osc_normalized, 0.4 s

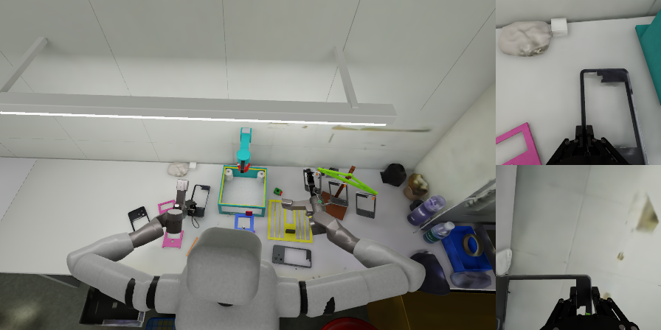R 540 -313 223, 99 6 -10, 9 22 97, 22. L 469 238 41, 70 -7 -71, -8 -100 1, 6. Camera -126 -46 1235, 57 1 -82, 3 -100 1

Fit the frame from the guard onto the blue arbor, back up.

[-0.005, 0.000, 0.000, -0.001, -0.004, 0.002, -0.43, 0.000, 0.000, 0.000, 0.000, 0.000, 0.000, 1.00]
